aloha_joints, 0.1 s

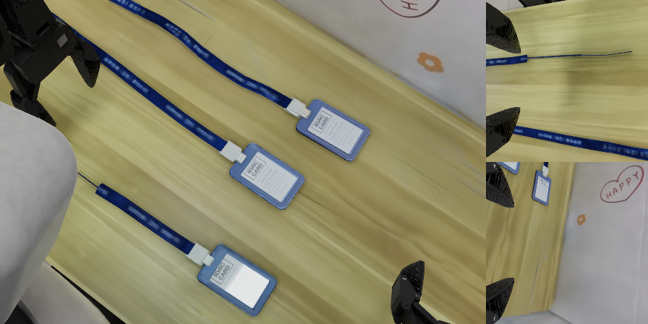R joints 20 -7 -28 -153 18 71 59, 370 -342 215, 77 20 -61, 24 -97 0, 92. L joints -28 66 -51 -142 167 -68 77, 276 222 125, -8 -17 -98, 100 0 -8, 75. Camera 144 -185 946, 24 18 -95, 59 -81 0
[-0.483, 1.157, -0.891, -2.486, 2.908, -1.183, 1.342, 0.81, 0.340, -0.127, -0.482, -2.667, 0.319, 1.247, 1.029, 1.00]

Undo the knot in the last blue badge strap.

[-0.488, 1.164, -0.879, -2.492, 2.903, -1.169, 1.332, 0.86, 0.340, -0.127, -0.482, -2.667, 0.319, 1.247, 1.029, 1.00]
